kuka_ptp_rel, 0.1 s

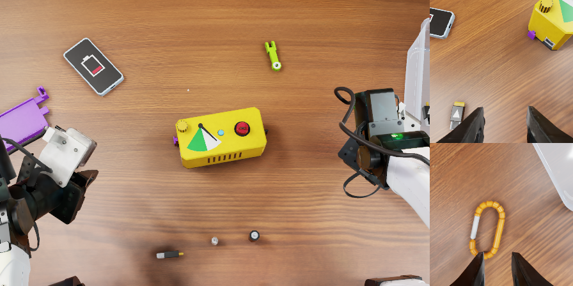R joints 5 83 40 -33 15 43, 268 -265 48, 26 -22 -94, -65 -76 0, 20. L joints 18 50 37 -50 30 44, 223 234 152, 54 -35 -76, -54 -84 0, 30. Camera 19 35 906, 31 -2 -95, -1 -100 1

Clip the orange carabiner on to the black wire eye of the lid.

R: PTP_REL {A1 -0.41, A2 0.95, A3 -0.69, A4 1.85, A5 -0.31, A6 -0.34}
R: GRIP(19.8)
L: GRIP(29.7)
